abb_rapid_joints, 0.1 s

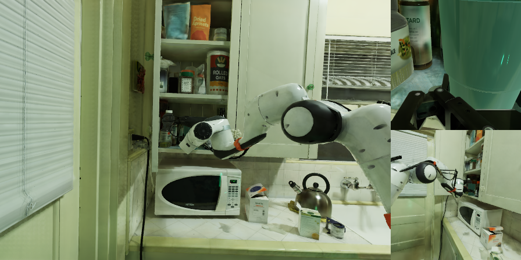R joints 10 30 -1 -76 -99 157 -75, 888 113 408, 94 -26 -21, -26 -97 0, 75. Camera -80 524 511, 91 -41 -4, -41 -91 4
MoveAbsJ [9.9,30.3,-1.3,-76.4,-98.5,156.7,-75.0], vmax, fine, tool0;
g_MoveTo 74.7;

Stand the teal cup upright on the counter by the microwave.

MoveAbsJ [9.8,28.8,-1.0,-77.0,-96.6,156.5,-77.2], vmax, fine, tool0;
g_MoveTo 34.0;
